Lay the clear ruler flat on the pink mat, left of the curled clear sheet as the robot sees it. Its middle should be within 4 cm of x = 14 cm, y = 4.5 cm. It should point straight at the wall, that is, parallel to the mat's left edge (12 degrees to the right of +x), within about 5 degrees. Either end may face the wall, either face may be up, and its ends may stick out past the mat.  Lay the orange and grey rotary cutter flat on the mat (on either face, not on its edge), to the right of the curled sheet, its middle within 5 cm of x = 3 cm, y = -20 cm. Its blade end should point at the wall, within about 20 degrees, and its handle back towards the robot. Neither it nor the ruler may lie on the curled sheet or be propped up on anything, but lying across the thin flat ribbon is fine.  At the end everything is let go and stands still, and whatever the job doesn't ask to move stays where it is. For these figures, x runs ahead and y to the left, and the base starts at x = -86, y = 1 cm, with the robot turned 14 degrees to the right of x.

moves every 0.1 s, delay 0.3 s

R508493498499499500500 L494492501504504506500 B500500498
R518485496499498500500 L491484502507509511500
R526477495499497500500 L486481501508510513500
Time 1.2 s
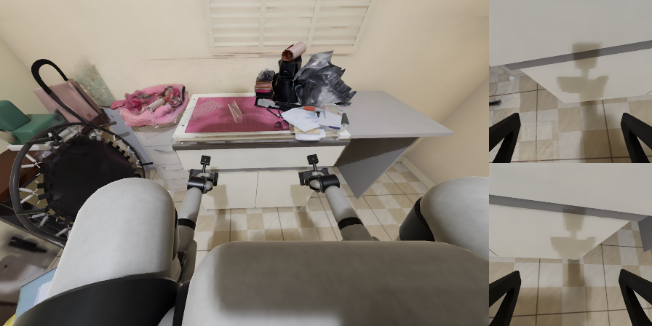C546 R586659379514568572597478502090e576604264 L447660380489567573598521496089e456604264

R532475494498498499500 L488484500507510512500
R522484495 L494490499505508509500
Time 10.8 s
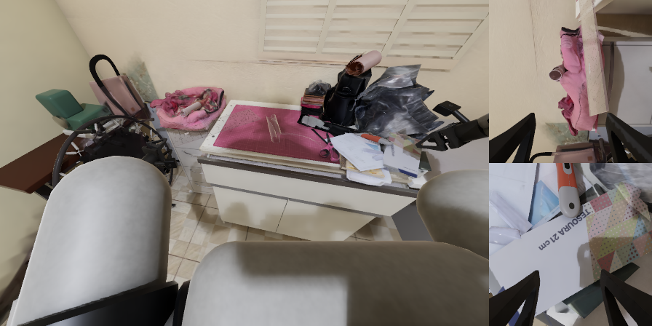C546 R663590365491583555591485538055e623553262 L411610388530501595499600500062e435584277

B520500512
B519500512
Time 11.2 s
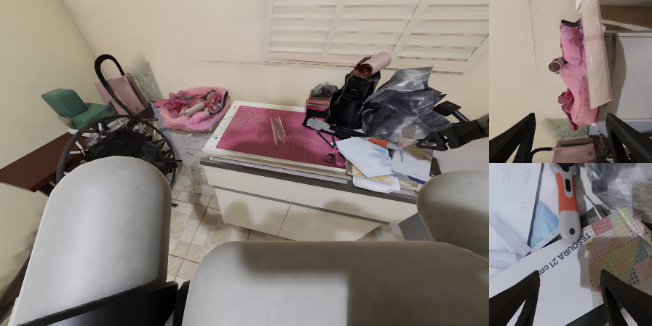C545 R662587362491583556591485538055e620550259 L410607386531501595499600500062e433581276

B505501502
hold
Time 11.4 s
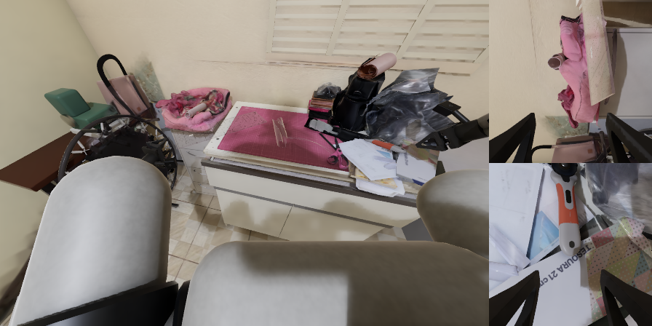C545 R659589369491583556591485538055e618553266 L407610393531501595499600500062e431583283

hold
hold
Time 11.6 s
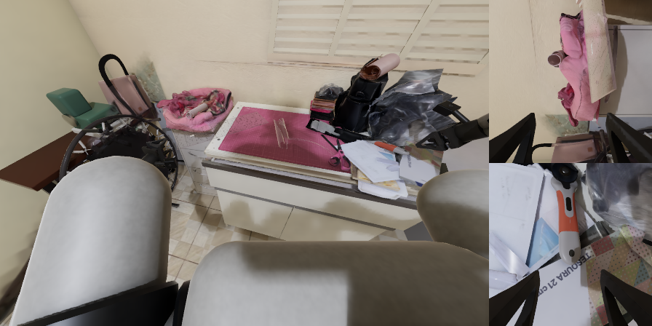C546 R664584368491583556591485538055e623548265 L412605391530501595499600500062e436579280

hold
L502513508
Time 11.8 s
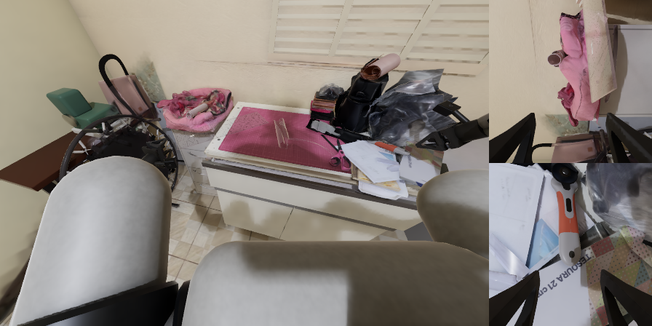C546 R664584368491583556591485538055e623548265 L412605391530501595499600500062e436579281

L505523514498499500500
R500503500 L504520513501501500500
R499502501 L507515515
R499501501 L515513520
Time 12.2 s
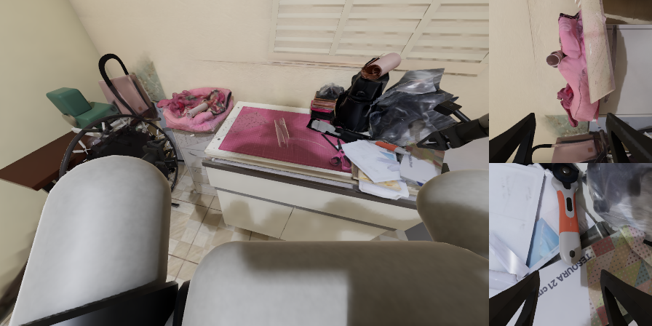C546 R663590361492583555592485537055e621554259 L411612389531501595498600499062e434585279

L522508524
R499497500 L524505523
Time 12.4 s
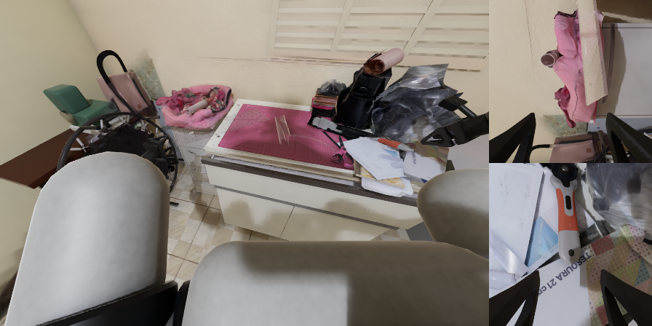C546 R665582364492583555591484538055e623548262 L413605393530501595498600500062e436579282

R499496499 L515503514500500500460
R500494500 L505501506500500500460
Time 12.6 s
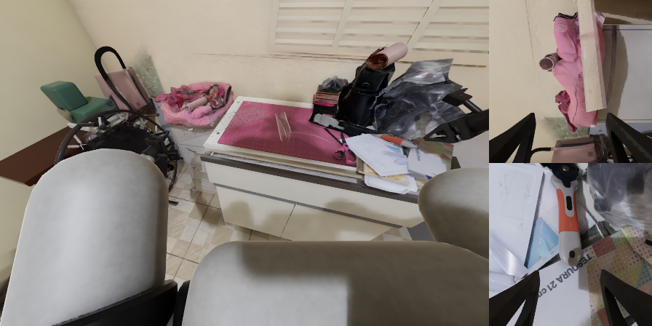C546 R664583365492583555592484537055e622551263 L416606399532499595498600501062e437581287

R500495501 L500503501499499500460
R500498500 L500503500500499500473
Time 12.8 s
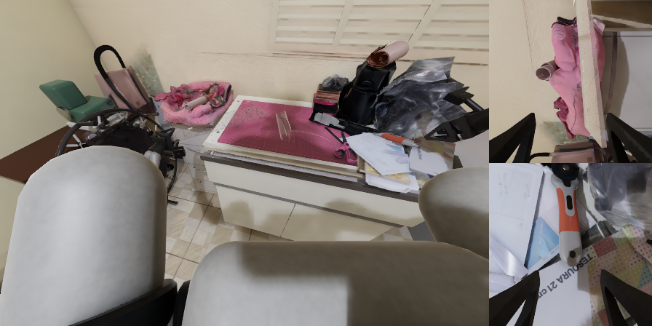C546 R666580365491583555591485538055e626548263 L422603400531499595498600501055e441578287

L501503500500500500489
R500503499 L499502501
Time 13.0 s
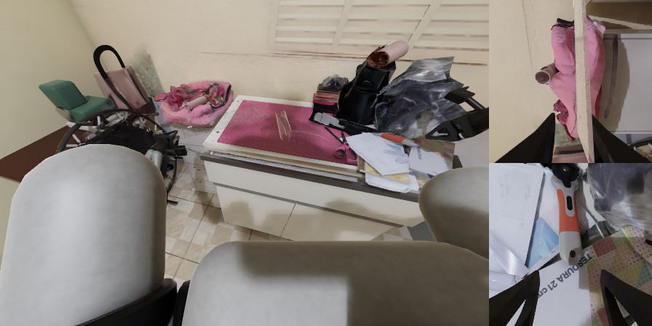C546 R666579366491583555591484538055e626547263 L422604401531500595498600501019e442578288

L499497502
L501497502e501504499
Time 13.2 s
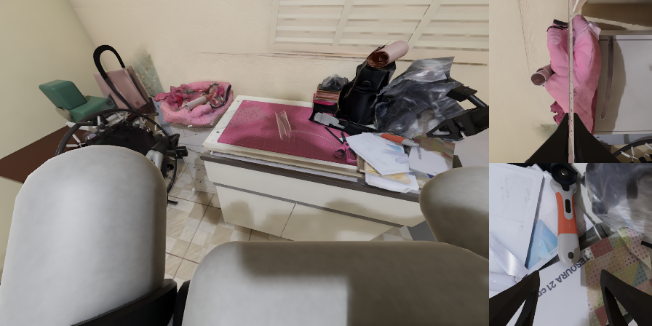C546 R666577366491583556591484538055e626547263 L423605401531501595498600500003e442578287

L505497490500497500498
L510495480500495500497
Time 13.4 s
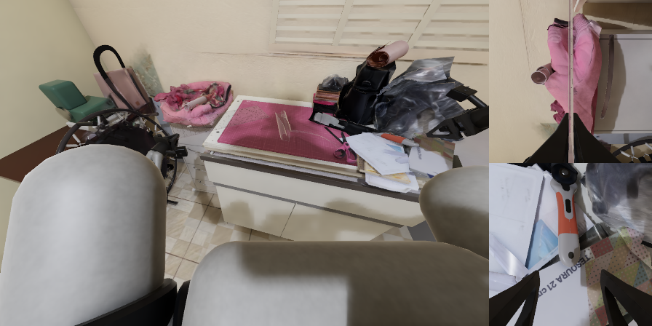C546 R666577366491583556591484538055e626547263 L422605401531501595499600500003e442578288

L514494468500493498498e531562448
L515500467499493497497
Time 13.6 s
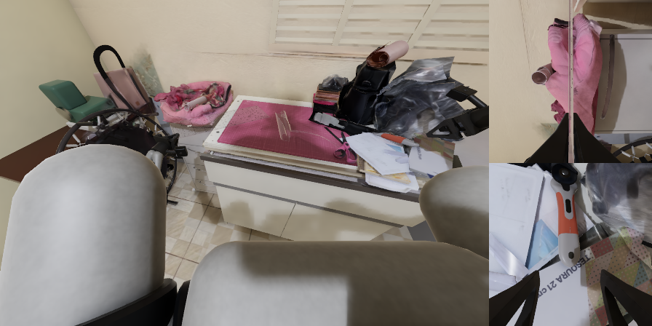C546 R666577366491583556591484538055e626547263 L423604401530501595497600500003e443580286

L513497474500494497497
L506494486501496498497
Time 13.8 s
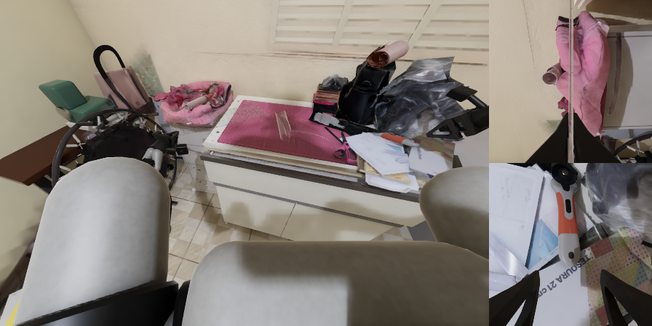C546 R666577366491583556591484538055e626547263 L424600397526501596496600500003e447590278

L506484482502494498497
L508473473502491499498
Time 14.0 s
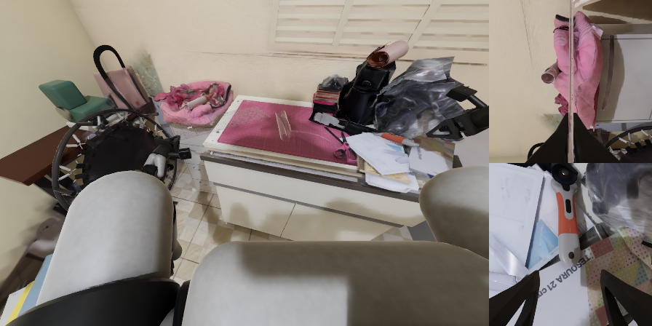C546 R666578366491583556591484538055e626547263 L428601391522502597497600498003e453598270

L508477479503495498497
L503495492501499498497e505506492
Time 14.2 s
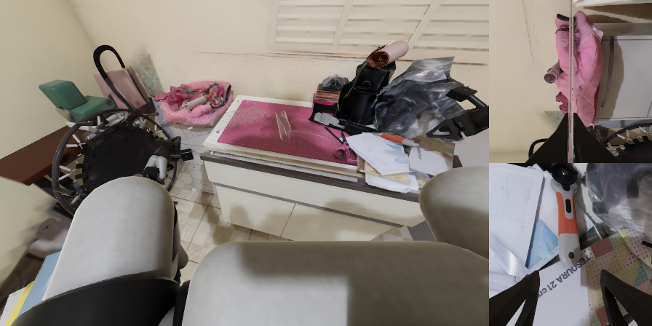C546 R666578366491583556591484538055e626547263 L429599388519503598497600498003e457602266

L498503499
L498502500
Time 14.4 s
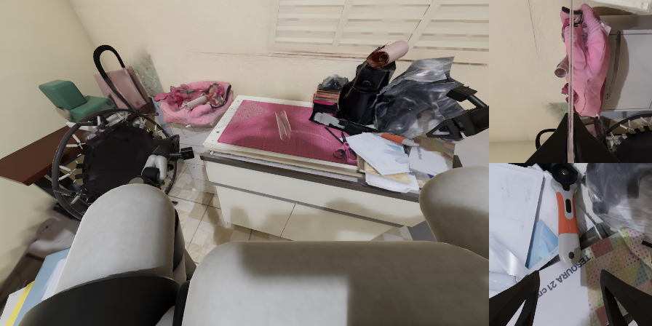C546 R666578366491583556591484538055e626547263 L431593383514501599497600499003e462605261

hold
L500497501
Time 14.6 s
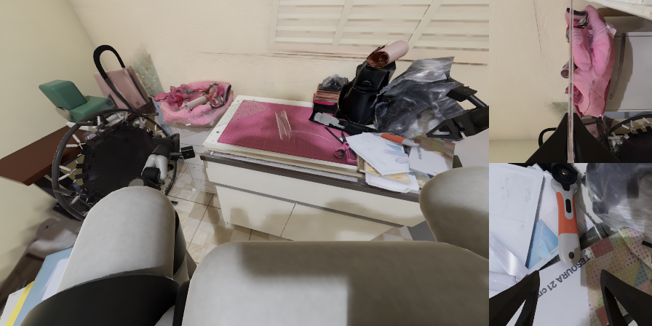C546 R666578366491583556591484538055e626547263 L432592382513501599497600500003e464606260

L500497501
L500498501
